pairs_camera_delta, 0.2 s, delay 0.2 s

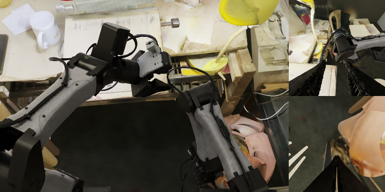R 243 311 1154, 17 36 92, 90 -43 0, 3. L 55 -44 769, 84 13 52, 13 89 -44, 49. Camera 854, -2 -46 -89

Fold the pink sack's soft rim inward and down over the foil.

R: position x=+8 y=-8 z=+50 rotation rx=+5.3 ry=-0.8 rz=+1.4 grip=+1 | L: position x=+0 y=+0 z=+0 grip=+1
